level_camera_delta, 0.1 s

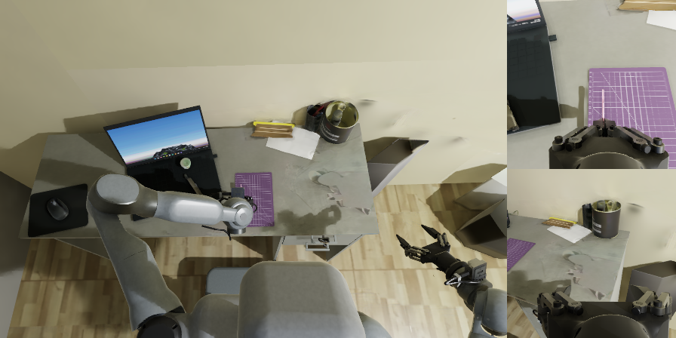R 480 1009 238, -29 60 75, 94 2 35, 89. L -54 1200 418, -1 85 52, 100 0 2, 4. Camera 1242, 0 91 41, 100 1 0

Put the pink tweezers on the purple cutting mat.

L500511502500499500496
